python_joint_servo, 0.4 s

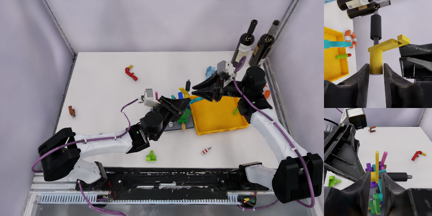R joints 10 69 49 19 -70 -5, 272 -91 317, 15 99 0, 99 -15 7, 17. L joints -63 81 41 38 -32 -75, 253 -58 267, 86 -51 -3, -12 -24 96, 18. Camera -170 12 970, 49 3 -87, 1 -100 -3
right.servo_j([0.175, 1.197, 0.861, 0.330, -1.229, -0.079])
right.gripper.move(0.017)
left.servo_j([-1.104, 1.407, 0.712, 0.666, -0.564, -1.308])
left.gripper.move(0.018)

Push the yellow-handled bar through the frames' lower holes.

right.servo_j([0.172, 1.193, 0.860, 0.330, -1.229, -0.084])
left.servo_j([-1.104, 1.405, 0.708, 0.667, -0.565, -1.308])
left.gripper.move(0.000)
